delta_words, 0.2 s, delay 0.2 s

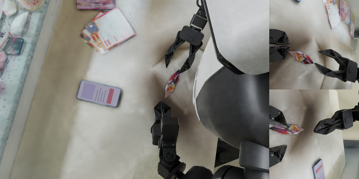R 147 881 259, -41 53 -74, -87 1 49, 45. L 98 880 123, 1 59 81, 100 0 -1, 0. Camera 919, 0 98 20, 100 0 0

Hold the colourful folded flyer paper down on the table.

R right 6 down 8 near 8 ccw 2 close 1 L right 10 down 8 away 9 cw 2
